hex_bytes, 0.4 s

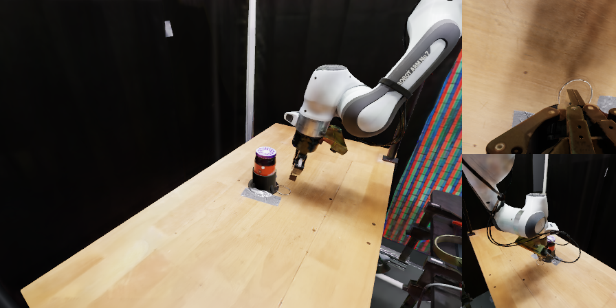R 203 420 614, -14 99 5, -31 1 -95, 0. Camera 473, 0 48 88, 100 0 0

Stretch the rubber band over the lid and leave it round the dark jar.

7FC805801800800800FFF
